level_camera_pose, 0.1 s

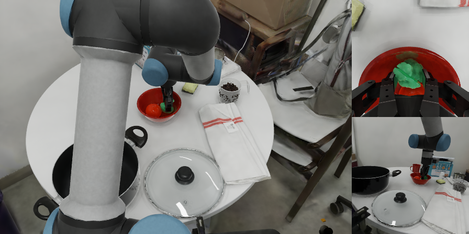R -32 802 833, 0 100 0, 17 0 -98, 40. Camera 851, 0 72 69, 100 0 0
R492701458500600500517500402040

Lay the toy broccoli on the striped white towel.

R492699458500600500517500402000
